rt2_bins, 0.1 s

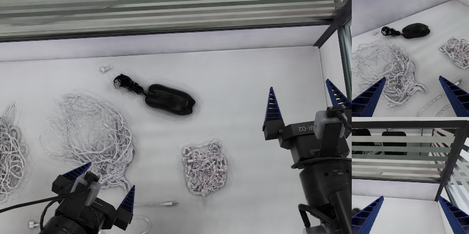R 380 -225 241, 97 9 -24, 9 -100 0, 103. L 246 150 95, 68 -42 -60, -51 -86 1, 103. Camera 191 15 1023, 19 -1 -98, -6 -100 0

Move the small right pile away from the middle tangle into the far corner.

0 132 124 141 129 117 124 0 128 122 127 127 129 118 0
